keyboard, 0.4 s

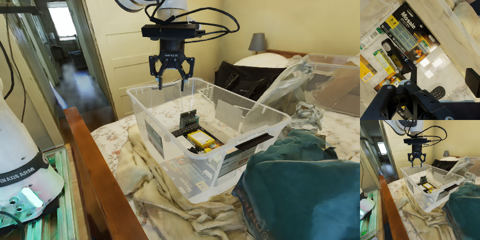R -34 205 561, -6 99 -15, -99 -4 15, 68. Camera 544, -2 50 86, 100 4 0

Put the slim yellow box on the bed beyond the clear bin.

> d27 f24 w16 k1 q9 l1 x10
